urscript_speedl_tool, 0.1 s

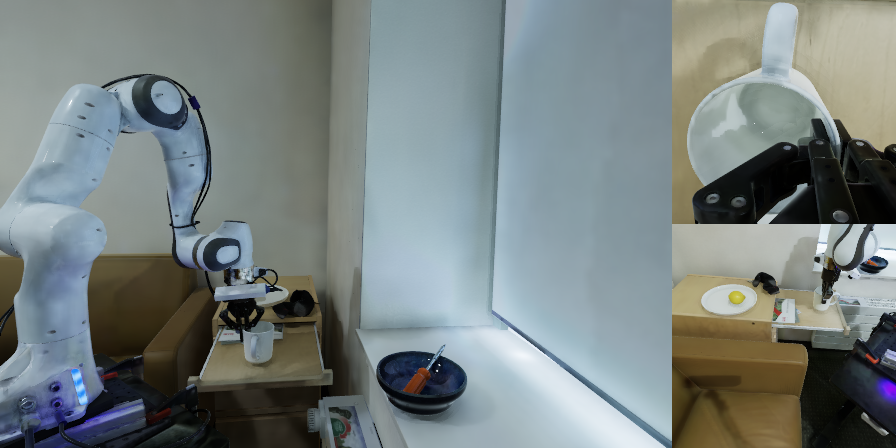R -272 479 1031, 4 100 -2, -99 4 -15, 6. Camera 487, 0 14 99, 100 0 0

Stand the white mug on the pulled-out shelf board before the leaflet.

speedl(in_tool([-0.002, 0.000, 0.020, 0.00, 0.00, 0.00]), a=5)
rq_move(255)
